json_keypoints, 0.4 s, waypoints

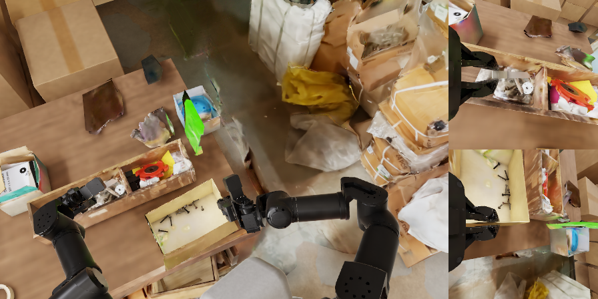R 483 -123 892, 60 10 -80, 6 -99 -8, 4. L 701 316 890, 46 -20 -87, -88 -22 -41, 21. Camera 71 53 2140, 43 -19 -88, -41 -91 0
{"right": {"points": [411.1, -135.0, 987.4, 482.1, -110.7, 893.0, 483.6, -134.8, 891.0]}, "left": {"points": [646.4, 340.6, 993.5, 683.4, 311.8, 881.2, 719.3, 320.8, 898.1]}}

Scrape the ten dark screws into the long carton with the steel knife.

{"right": {"points": [405.2, -131.0, 975.7, 478.7, -111.9, 882.2, 479.7, -131.8, 881.1]}, "left": {"points": [647.6, 341.5, 988.7, 692.8, 314.5, 880.3, 710.5, 318.9, 888.5]}}
